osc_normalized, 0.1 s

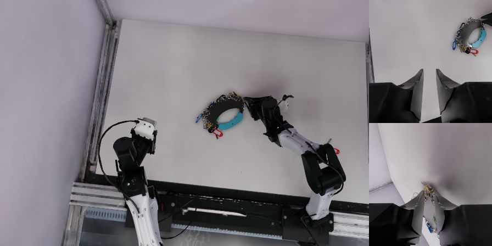R 452 -47 31, 74 25 -62, -54 -34 -77, 14. L 242 315 233, 87 -24 -43, -26 -97 2, 19. Camera 11 173 1369, 23 3 -97, 11 -99 0

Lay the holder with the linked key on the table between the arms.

[-0.014, -0.008, 0.012, 0.000, 0.000, 0.000, 0.67, 0.000, 0.000, 0.000, 0.000, 0.000, 0.000, 0.53]
